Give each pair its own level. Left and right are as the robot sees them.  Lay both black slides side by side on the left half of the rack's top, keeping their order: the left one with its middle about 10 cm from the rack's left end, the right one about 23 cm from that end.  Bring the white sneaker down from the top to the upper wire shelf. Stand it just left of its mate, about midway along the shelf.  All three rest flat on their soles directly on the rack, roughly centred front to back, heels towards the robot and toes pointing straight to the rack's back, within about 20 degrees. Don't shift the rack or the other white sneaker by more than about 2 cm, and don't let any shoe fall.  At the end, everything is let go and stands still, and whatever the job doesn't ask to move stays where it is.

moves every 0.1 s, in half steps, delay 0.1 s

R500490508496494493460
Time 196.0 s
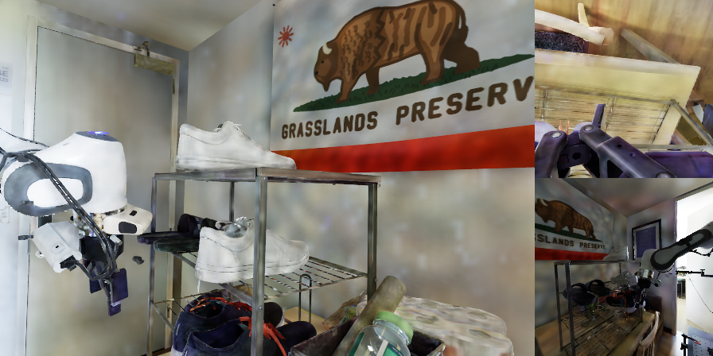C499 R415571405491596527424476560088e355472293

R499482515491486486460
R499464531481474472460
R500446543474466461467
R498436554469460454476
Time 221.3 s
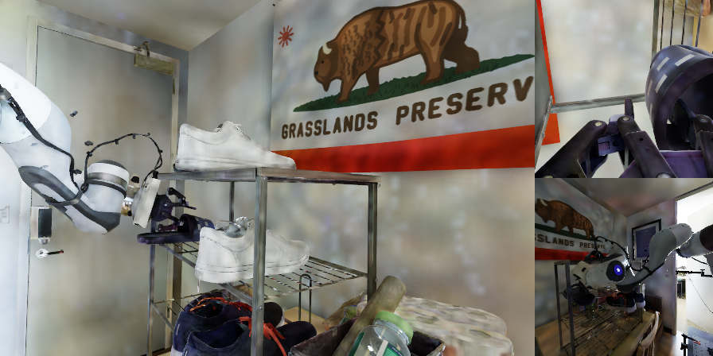C499 R439533491579526555479596484041e382484343

R506506509
R503502503
hold
R499496496
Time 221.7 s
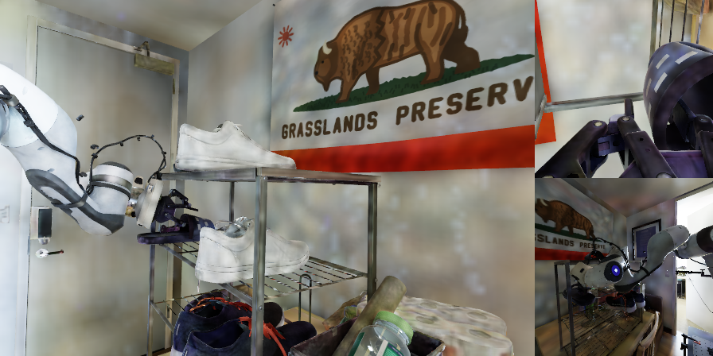C499 R440534493578527556479596483041e383485344

R499496494
R499498494
R499498494
R499498494
R499498494
R499498494
R499498494
R499498494
R499500494
R499500494
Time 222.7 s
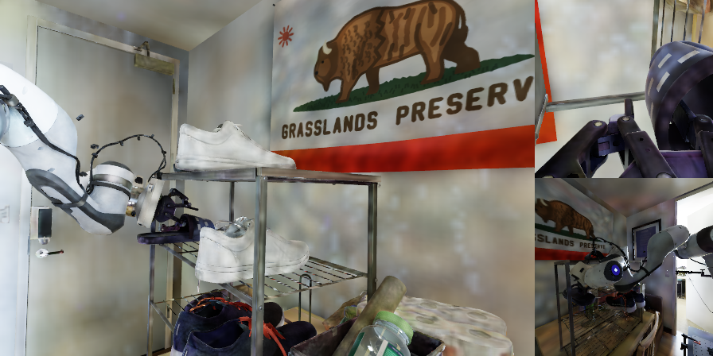C499 R440534493578527556479596484041e383485344

R499502494
R499502494
R499502496
hold
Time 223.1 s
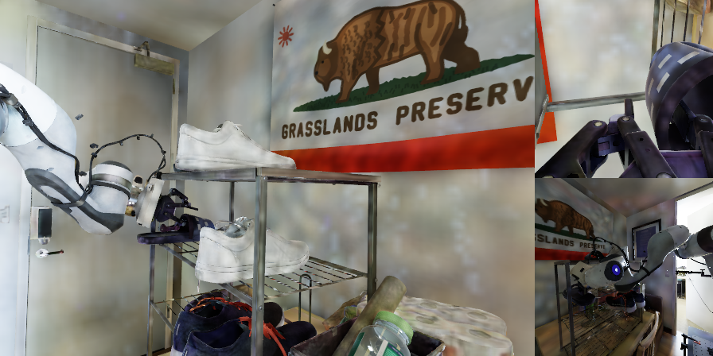C499 R440533493579527556479596483041e382485344

hold
hold
hold
R500502500500502500460
R500502500500502500460
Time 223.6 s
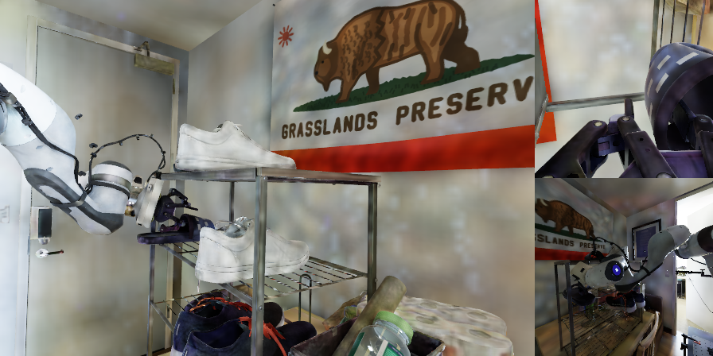C499 R440534492579527556479596483040e382485343

R500500500500502500461
R500500500500502500471
R500500500500502500481
R500498502500502500489
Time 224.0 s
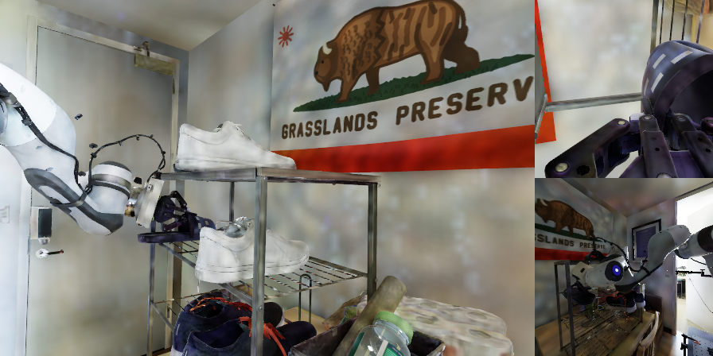C499 R440534492579527556479596483011e382485343

R500498502500502500490
R500498502500502500490
hold
hold
hold
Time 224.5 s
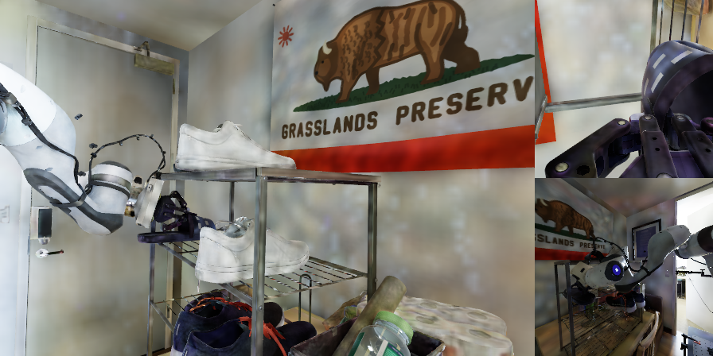C499 R440534492579527556479596483010e382485343

hold
R489488490
R479478480
R465474463
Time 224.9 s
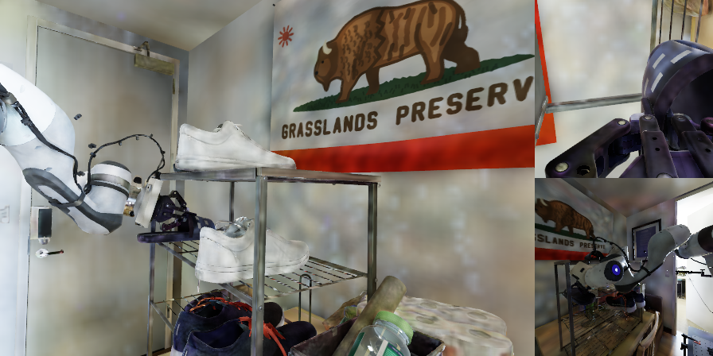C499 R439533492579527555478596484010e381484342

R455474447
R437476422499496496490
R424476405
R411476391
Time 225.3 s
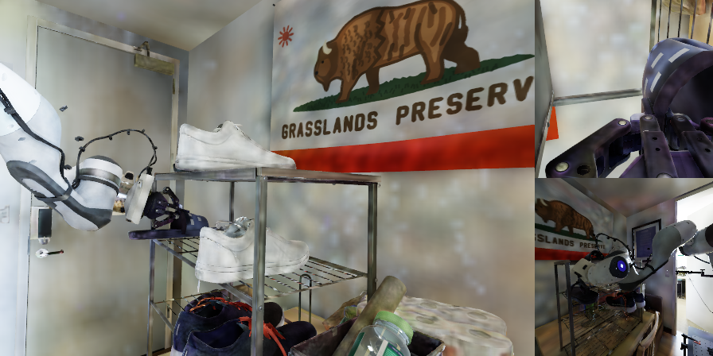C499 R434531488579528555478596483010e378481338

R405476384
R394472381502498500490
R388470378
R374466375
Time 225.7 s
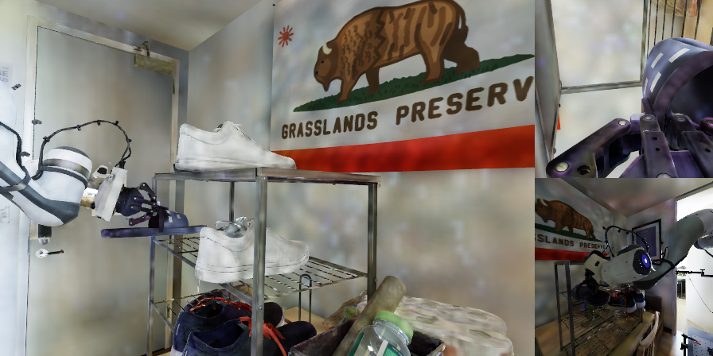C499 R420528475578528556478596482010e367475326

R366464373
R364446375
R369430377501500494490
R392392398500500492490
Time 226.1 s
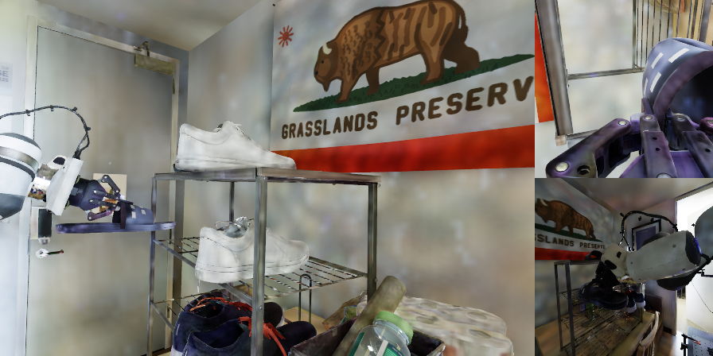C499 R396521459577529557476596483010e354472308

R415362419500500492490
R456338453500500492490
R483326481499500494490
R504324509
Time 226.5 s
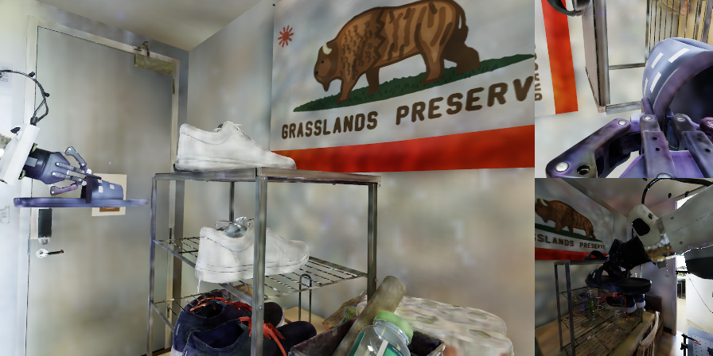C499 R385503449577527557478596484010e347473295

R514330525
R516362533
R512390536
R508436533
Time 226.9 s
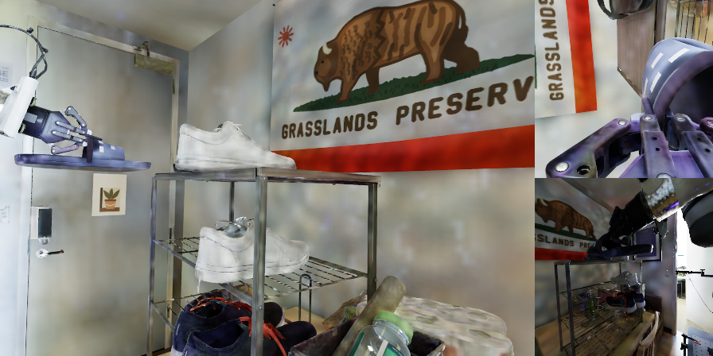C499 R386479449578526557479597485010e346473293

R505466530
R504486526
R503492522
R502490518
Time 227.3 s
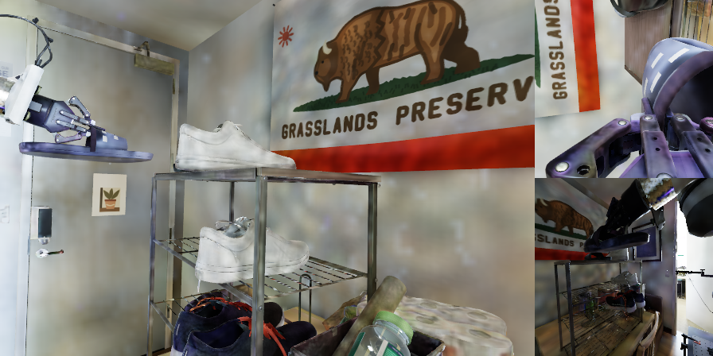C499 R386474451578527557478596484010e348472296

R501490514
R500492508
R499494504
hold
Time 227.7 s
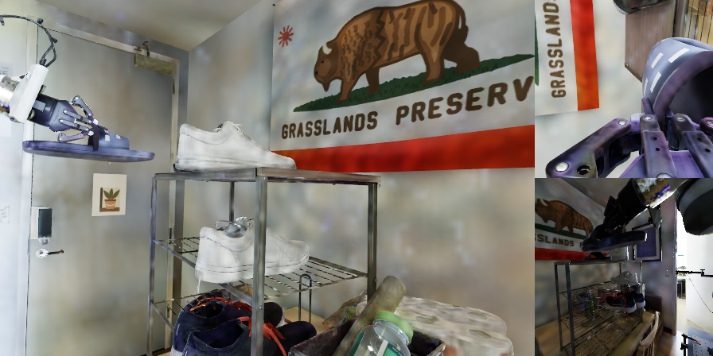C499 R387473453577528557478596483010e349472297

hold
hold
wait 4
R526500513
R550502529504500499490
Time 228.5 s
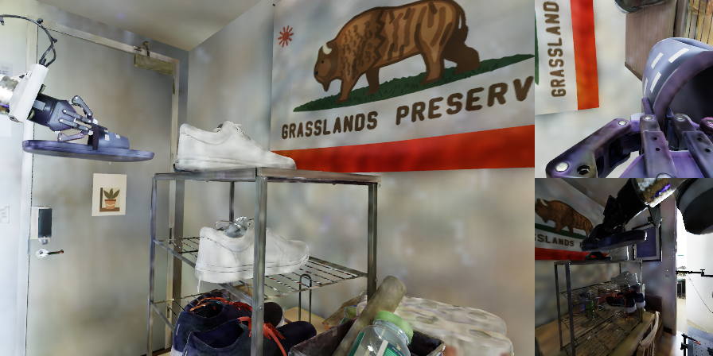C499 R386473453578527557479596483010e349472298

R592506559
R623508586507498504490
R647510612510496508490
R656512624511496510490
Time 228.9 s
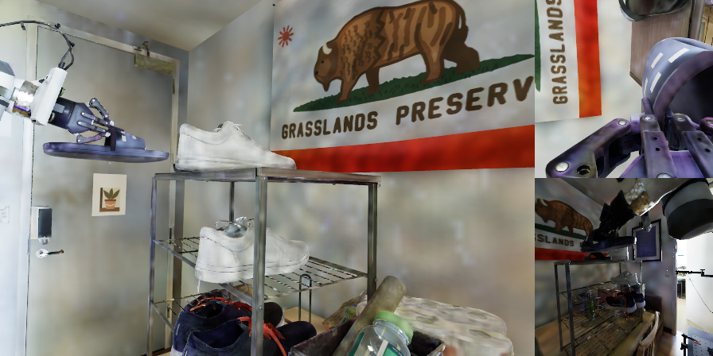C499 R402474459579526555480597483010e354472305

R655512630512494509490
R652510633512494509490
R643506631512494509490
R638504626512494509490
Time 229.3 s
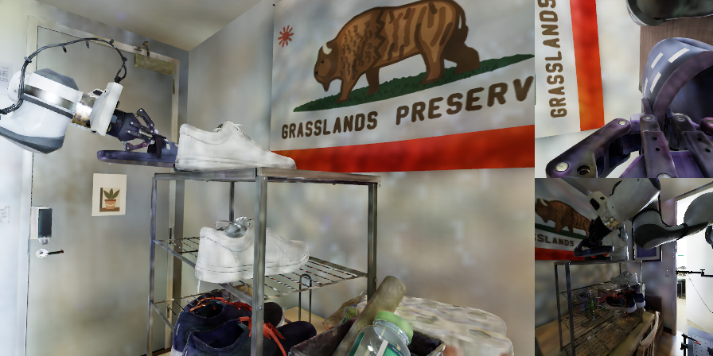C499 R426476474579527555477596486010e365474321

R612502610512492506490
R588498595509492504490
R565498575507492503490
R550496564506492501490
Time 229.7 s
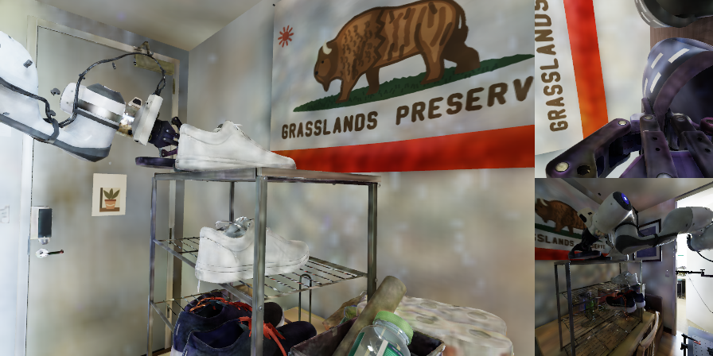C499 R442478485578528555474596489010e375478333

R545500553506492499490
R544506547506492499490
R545512543504492499490
R544516539504490499490
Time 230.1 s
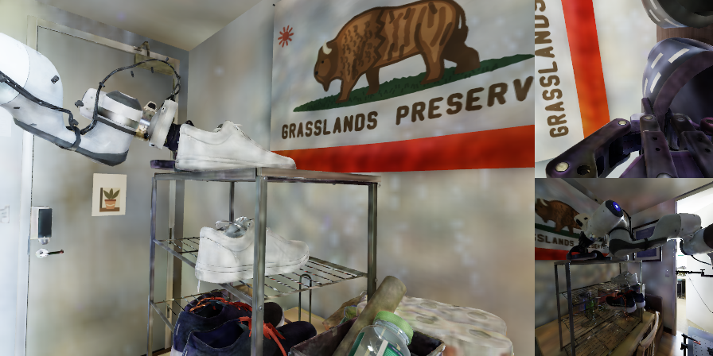C499 R451480491578528556473596490010e380482340

R530510532504490499490
R514502525503492497490
R501496520503492497490
R492496518501492498490
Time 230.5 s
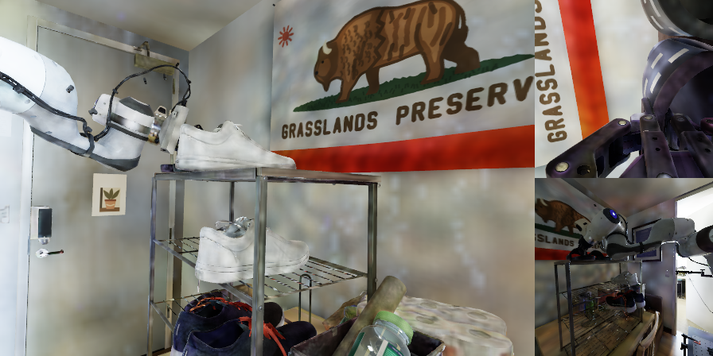C499 R456482492578527556473596491010e383484342

R490496519502492500490
R490496517502492500490
R493498514502494500490
R494500510
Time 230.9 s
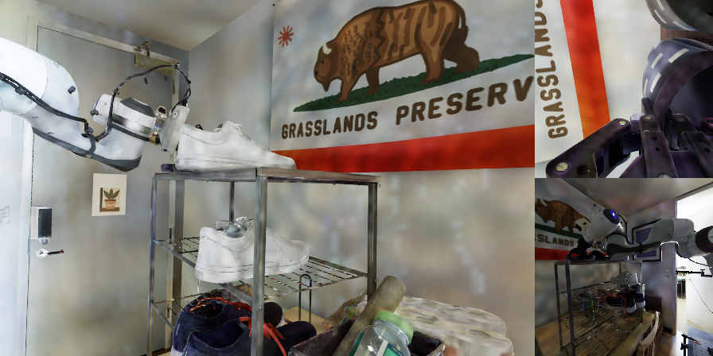C499 R455481494577526558474596491010e383485343

R497500505
hold
hold
hold
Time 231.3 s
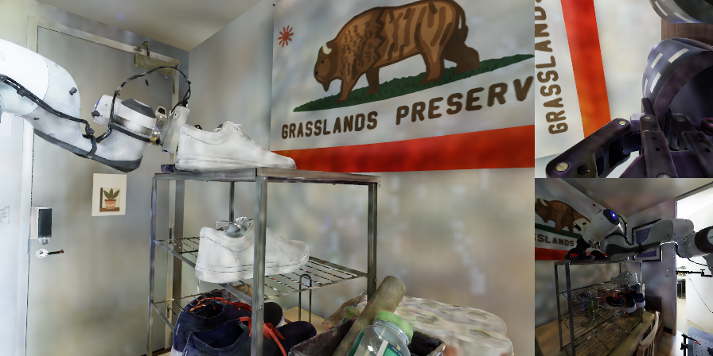C499 R454481495576526559474596491010e383485343

R501500498500500500532
R500500500500500500532
R500500500500500500531
R500502500500500500522
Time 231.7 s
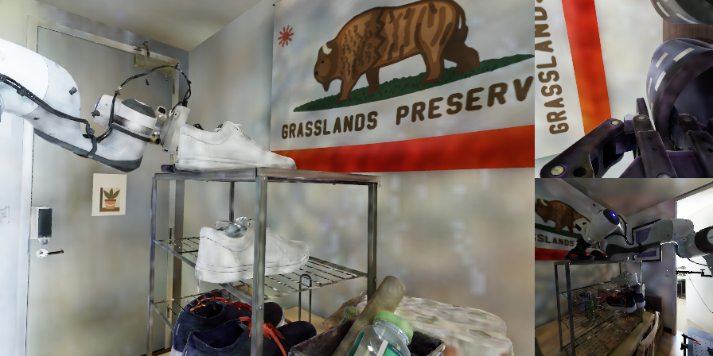C499 R455481495576526559475596491028e383485343

R500506500498500500513
R500508498
R500508498
R500508498
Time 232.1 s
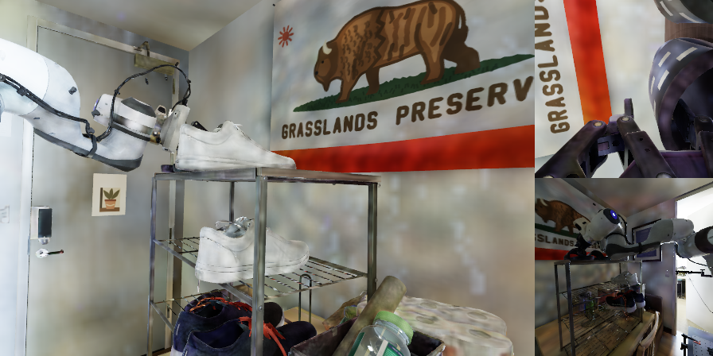C499 R454480495576525559475596491042e383485343

R500506498
R500506498
R500504498
R500504498
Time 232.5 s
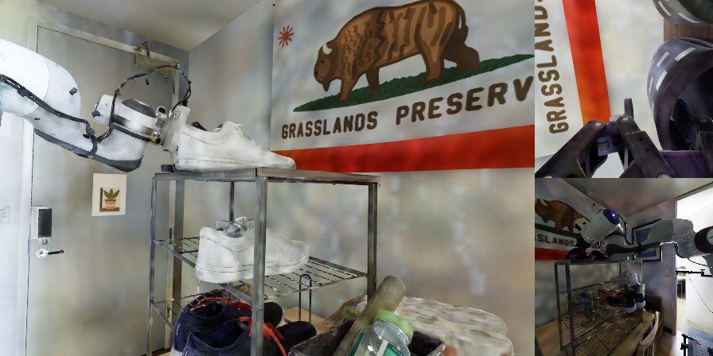C499 R455481495576526559475596490042e383485343

hold
R476498483
R453492466
R432486446503502503500
R417478425503504505500
R426474402513512513496
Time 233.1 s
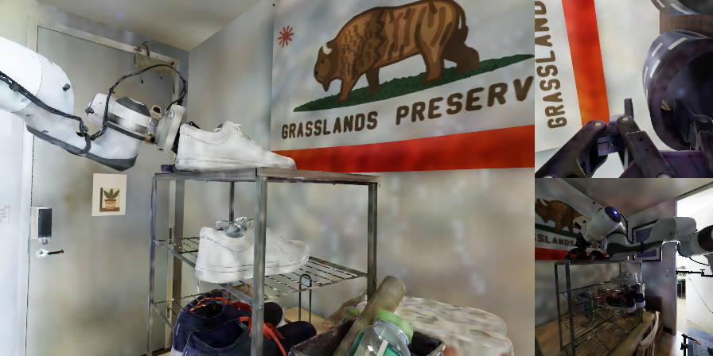C499 R448480493575526560475596490042e380482339

R438476383520520522500
R461478365531532536500
R478480353539538544500
R489478345544544549500
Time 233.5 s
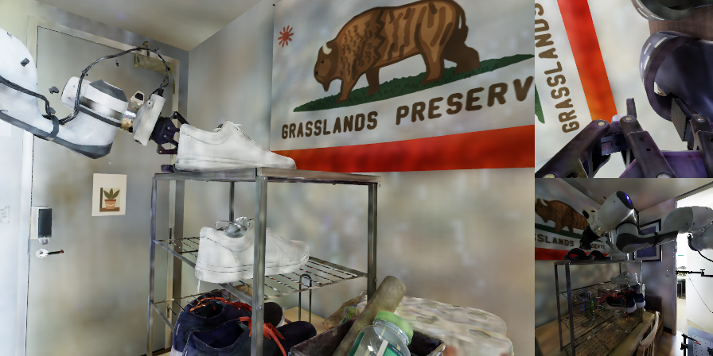C499 R440475480576530557460592505037e372476328

R496478341547546553500
R496478343547546553500
R493478346547546553500
R491480348547546553500
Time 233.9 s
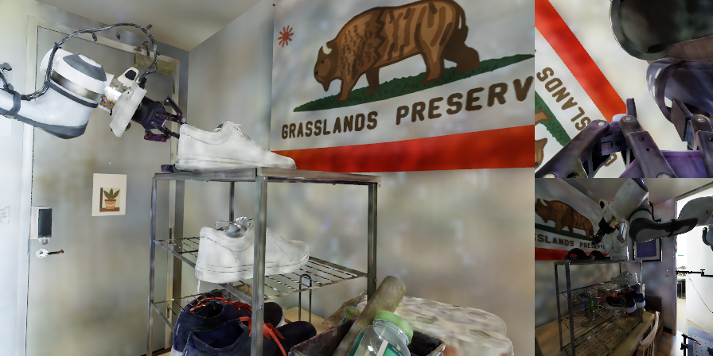C499 R439469460577539550441573534037e364472315

R491480348548546555500
R490480350548546555500
R490480352548546555500
R491480354547548553500
